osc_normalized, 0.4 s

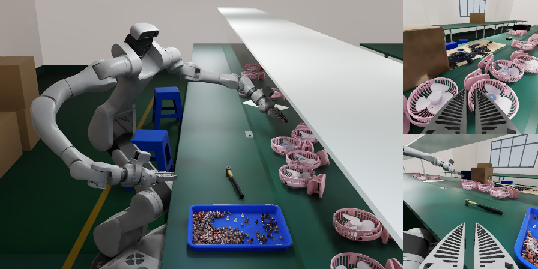R 298 -185 121, 26 91 -32, 96 -27 0, 19. L 429 654 155, 87 -16 -48, -18 -98 0, 15. Base. Camera 1232 -1355 847, -53 78 -34, 83 56 0

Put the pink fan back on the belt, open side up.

done
